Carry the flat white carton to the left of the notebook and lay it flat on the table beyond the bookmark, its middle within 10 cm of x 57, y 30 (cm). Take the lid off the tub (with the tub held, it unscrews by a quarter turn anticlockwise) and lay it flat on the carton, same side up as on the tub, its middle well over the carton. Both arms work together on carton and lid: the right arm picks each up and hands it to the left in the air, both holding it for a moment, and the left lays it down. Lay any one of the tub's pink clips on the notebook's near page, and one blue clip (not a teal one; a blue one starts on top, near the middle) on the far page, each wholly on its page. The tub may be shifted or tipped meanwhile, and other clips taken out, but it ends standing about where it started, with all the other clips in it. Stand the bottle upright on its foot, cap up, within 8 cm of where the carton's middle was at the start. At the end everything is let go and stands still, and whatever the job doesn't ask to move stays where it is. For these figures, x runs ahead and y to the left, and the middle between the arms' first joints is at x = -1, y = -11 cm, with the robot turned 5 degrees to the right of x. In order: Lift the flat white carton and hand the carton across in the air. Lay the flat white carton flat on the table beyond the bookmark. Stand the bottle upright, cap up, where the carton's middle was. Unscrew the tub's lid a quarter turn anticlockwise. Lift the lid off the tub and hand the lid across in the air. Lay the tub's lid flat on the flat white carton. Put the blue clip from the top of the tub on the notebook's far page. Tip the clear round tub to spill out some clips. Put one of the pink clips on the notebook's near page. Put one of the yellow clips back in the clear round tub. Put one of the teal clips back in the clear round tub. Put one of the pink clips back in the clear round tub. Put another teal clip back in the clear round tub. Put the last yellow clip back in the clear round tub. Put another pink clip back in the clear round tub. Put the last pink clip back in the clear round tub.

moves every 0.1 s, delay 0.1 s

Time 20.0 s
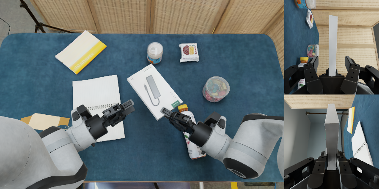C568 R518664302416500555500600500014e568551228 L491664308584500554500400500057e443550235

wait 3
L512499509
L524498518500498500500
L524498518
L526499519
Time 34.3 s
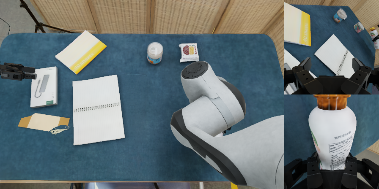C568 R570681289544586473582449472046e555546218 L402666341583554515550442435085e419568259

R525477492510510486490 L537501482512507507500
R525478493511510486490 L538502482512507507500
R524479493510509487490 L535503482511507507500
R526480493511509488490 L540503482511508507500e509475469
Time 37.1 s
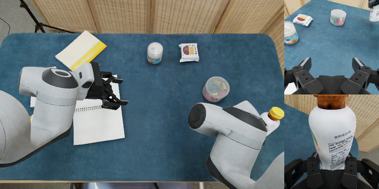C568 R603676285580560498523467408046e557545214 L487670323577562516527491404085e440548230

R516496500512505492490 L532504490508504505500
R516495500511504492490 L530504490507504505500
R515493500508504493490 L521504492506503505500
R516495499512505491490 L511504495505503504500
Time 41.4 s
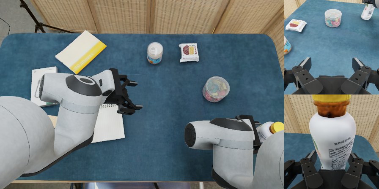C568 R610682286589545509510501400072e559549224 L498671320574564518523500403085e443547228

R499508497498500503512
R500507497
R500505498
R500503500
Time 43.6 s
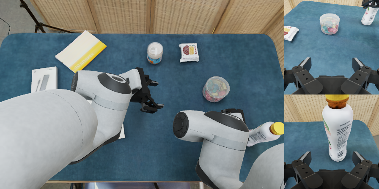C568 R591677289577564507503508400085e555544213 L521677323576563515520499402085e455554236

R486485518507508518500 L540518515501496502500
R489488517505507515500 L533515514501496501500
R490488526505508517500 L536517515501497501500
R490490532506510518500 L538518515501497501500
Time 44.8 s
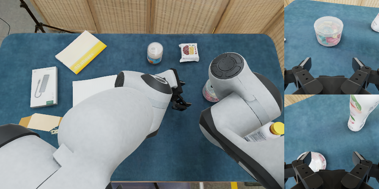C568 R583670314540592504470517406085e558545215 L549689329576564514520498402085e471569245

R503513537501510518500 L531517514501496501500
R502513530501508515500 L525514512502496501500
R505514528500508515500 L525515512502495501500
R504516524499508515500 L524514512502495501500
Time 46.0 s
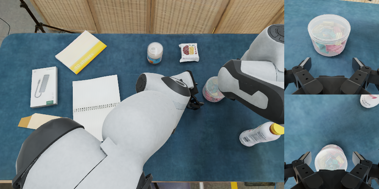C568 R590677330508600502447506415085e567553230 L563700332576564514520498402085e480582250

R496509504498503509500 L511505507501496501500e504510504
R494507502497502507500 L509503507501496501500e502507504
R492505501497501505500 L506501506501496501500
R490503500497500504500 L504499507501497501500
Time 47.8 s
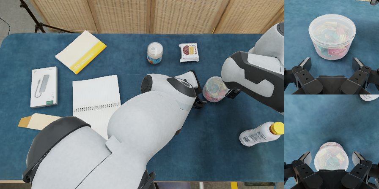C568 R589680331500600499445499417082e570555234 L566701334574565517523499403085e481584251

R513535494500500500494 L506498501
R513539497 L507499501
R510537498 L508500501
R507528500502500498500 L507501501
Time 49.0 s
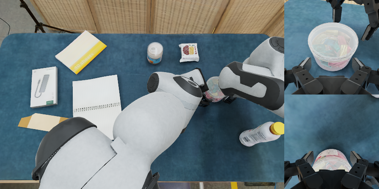C568 R591693330498600498445497416076e572560240 L573700336575564518524499403085e483587251

R494501507502500497500 L509502501
R495501508502501497500 L509502501
R497502507501501498500 L507502500
R498502505501502498500 L505501500
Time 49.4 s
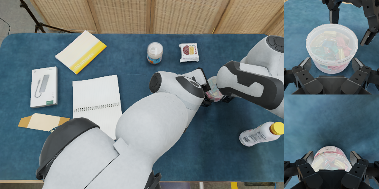C568 R589693331498600499446498416076e572560240 L574700337575564518524499403085e484588251

R498502504501502498500 L504501499
R498502503501502498500 L504501499
R498502503501502498500 L504501499
R498502503501502498500 L504501499
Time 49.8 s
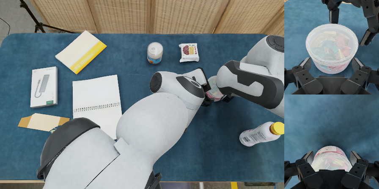C568 R589693332498600499446498416076e572560240 L574700337575564518524499403085e484589251

R498502503 L504501499
R498502502 L504501499
R498501502 L504501498
R498501501 L503501498
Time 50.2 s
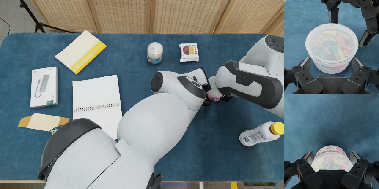C568 R589693332499600500444499417076e571560240 L574700337574565518524500403085e484589251

L503501498
L503500498
L503500498
L503500498
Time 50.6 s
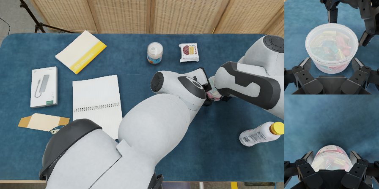C568 R589693333500600500444500417076e571560241 L574700337574565518524500403085e484589251

L503500498
L503500498
L503500498
L503500498
L503500498500501499487
L503500498500501499487
R498500498 L502499497500501499489
R498500498 L502499496500501499489
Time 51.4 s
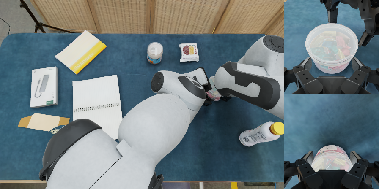C568 R589694333500600500444500417076e571560241 L574700337574565518524500403083e484589251

R498500498 L502499496500501499489
R498500498 L502499497
R498500498 L502499496
R498500498 L502499496
R498500498 L502499497
R496500501 L502499497
R494500503 L502499496
R495500505500491500500 L502499497
R496500508500483500500 L502499497
R497500510500476500500 L502499496
R497500512500472501500 L502499496
R496501513499470502500 L502499496
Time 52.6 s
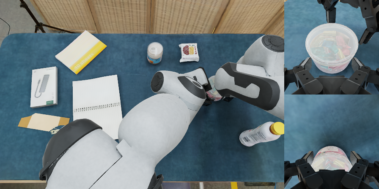C568 R590693333502600500459501409076e572561241 L574700337574565518524500403083e484589251

R495501514499469502500 L502499496
R493501514499469503500 L502499496
R493501512498469503500 L501499496
R494501509498470503500 L501499495
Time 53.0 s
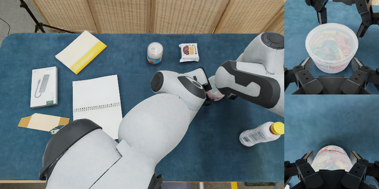C568 R591693337502600502487502401076e573562242 L574700337574565518524500403083e484589251

R493501509497470503500 L500499495
R492501508497470502500 L500499495
R492501508496470502500 L500499495
R491501507496471503500 L500499495
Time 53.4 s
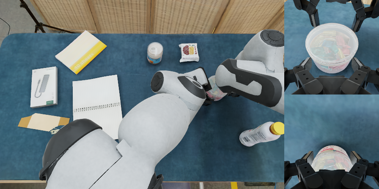C568 R591693340503600503516502401076e575564243 L574700337574565518524500403083e484589251

R491501506496471503500 L500499495
R490501506496471503500 L500499495
R490501505496471503500 L500499495
R489501504496471503500 L500499495
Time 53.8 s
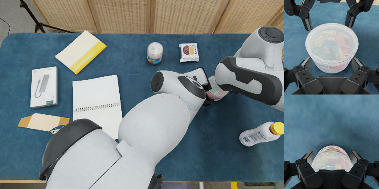C568 R590693343503600503543502410076e577565244 L574700337574565518524500403083e484589251

R489501503496471503500 L500499495
R489501503496471503500 L500499495
R489501502496472502500 L501499495
R489501501496472502500 L500499495
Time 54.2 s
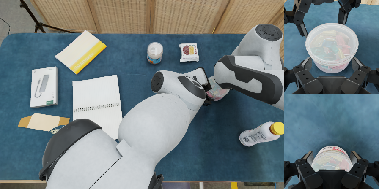C568 R588693346502600503567501426076e578567245 L574700337574565518524500403083e484589251

R489501500495472502500 L501499495
R489501499495472503500 L501499495
R489501499495472503500 L501499495
R491501497495481503500 L501499495
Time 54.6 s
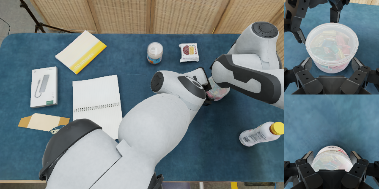C568 R586693348502600503586500448076e579568246 L574700337574565518524500403083e484589251

R493501495496489503500 L501499495
R498500499496495503500 L501499495
R501500503496498503500 L501499495
R503499506496499502500 L501499495
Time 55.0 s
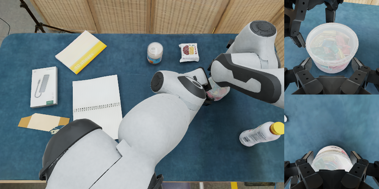C568 R585693348502600503590499457076e580569246 L574700337574565518524500403083e484589251

R503499506497500502500 L501499495
R504499507497500502500 L500499495
R506499507497500502500 L500499495
R508499508497500502500 L500499495
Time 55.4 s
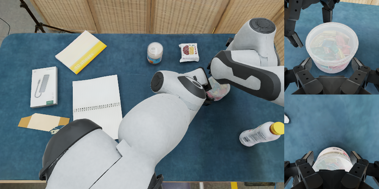C568 R584693350501600502590500457076e580570247 L574700337574565518524500403082e484589251

R510499509497501502500 L500499495
R512499508 L500499496
R512499506 L499499497
R513499504 L499499497
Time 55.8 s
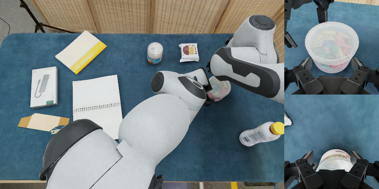C568 R584693352501600501590500457076e580571249 L575700337574565518523500403082e485589251

R513499503 L497499498
R514499501 L496499500
R513498502 L496500500
R511498502 L495500501
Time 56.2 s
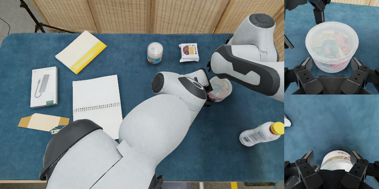C568 R585693353500600499590499457076e581572249 L576700336575564517523500403081e485589251

R508498501 L495500501
R504499500 L495500501
L495500500
R498500499 L496500500
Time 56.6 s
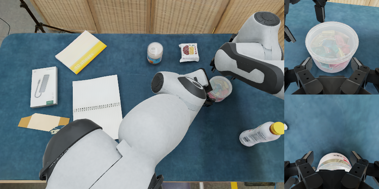C568 R588693353500600499590500456076e582573249 L575700336575564517523500403081e484589251

R497500499 L496500500
R498500499 L496500500
R498500499 L497500501
L498500501
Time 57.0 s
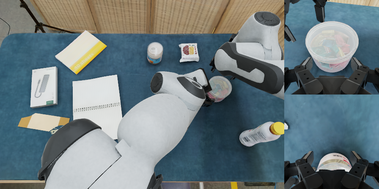C568 R587693353499600499590500457076e582573249 L575700336575564517523499403080e484588251

hold
hold
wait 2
R509499500502499506500 L500500501500499500514
R518498502503497512500 L500500501500499500506
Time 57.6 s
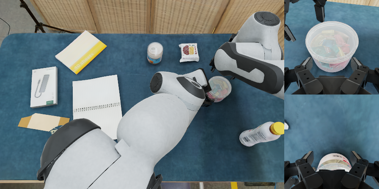C568 R587693353498600499590501457076e584573249 L574700336575564517523499403080e484588251

R526497502505497517460 L496500501500499500506
R533497503506497520460 L494498500
R532497503506497520460 L493497500
R527497503506496520468 L492495498
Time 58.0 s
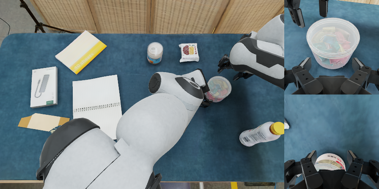C568 R595692352481598503590519460054e591575246 L572701336574565517524499403085e483588251

R521498502506496520478 L487486496497497495500
R516498501506495520487 L482478494492494491500
R514498498506496520500 L479473493487492486500
R513498496506496520500 L479471493484490484500
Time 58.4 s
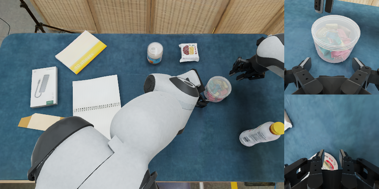C568 R601691350462592507585538465032e601579242 L567699335576562518529492405085e480584252

R512498494507496520500 L479472493482490482500
R511498493507496519500 L481473492480489482500
R510498492507497519500 L483475491479490482500
R508498491507497519500 L485476492478490483500
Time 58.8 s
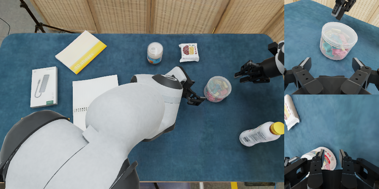C568 R605690346445583510578556470032e609583237 L560693334584552517536471411085e473578253

R506499490507497519500 L486477493477490483500
R504499489507497519500 L486477494477490483500
R502500489507497519500 L487478495477491483500
R500500488508498520500 L487478496476491483500
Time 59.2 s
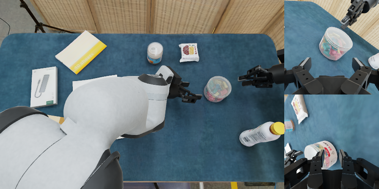C568 R606689342430570513567571476032e616588233 L555689333589543516538448423085e467575255

R499500489508498520500 L487479498476492483500
R498501489508498520500 L488480499475493483500
R496502490508498520500 L488481499475494483500
R494502491508499521500 L489482500475494484500
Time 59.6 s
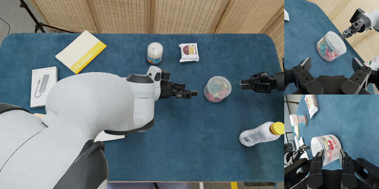C568 R605688337418555516553584484032e622594228 L550685332594532514534427441085e461573256

R492503493508499521500 L490483500475495484500
R491503494508499522500 L490484500475496484500
R489504496507499519500 L491484501474497484500
R489504497506500517500 L491486501474498484500
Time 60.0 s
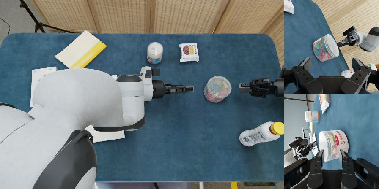C568 R602688334408536518535593491032e626602226 L546681332597521514525411461085e457573259

R492504500504500512500 L495490501481499488500
R492504501502500507500 L497494501484501489500
R493503502501500504500 L499497501485501490500
R492503501 L499498502485502490500
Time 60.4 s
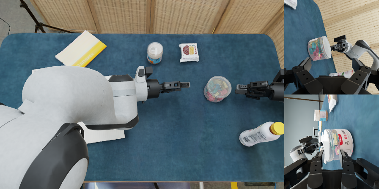C568 R599689334406526519526596495032e628608225 L543678333598513514516404477085e454573260

R493503500 L499500502486502491500
R494505499 L498499503484503489500
R495506498 L497498504481503487500
R496506498 L498499504484504489500
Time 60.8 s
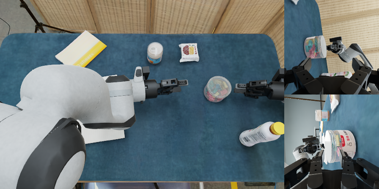C568 R598688335405525519525597495032e628608225 L542677333599506513507401491085e452575262

R496506498 L500502504489504492500
R496506498 L502503505493503495500
R497506498 L505502505496503497500
R498505499 L506502505497503497500
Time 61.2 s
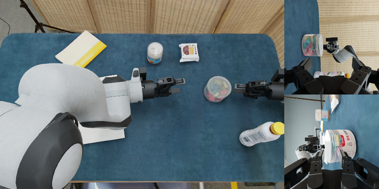C568 R598689334405525519524597495032e628609225 L540677332599502513502400498085e451576263

R500504499 L506501505498503498500
R501503500 L504502505498503498500
R502502500 L502503504
R502501499 L501503503
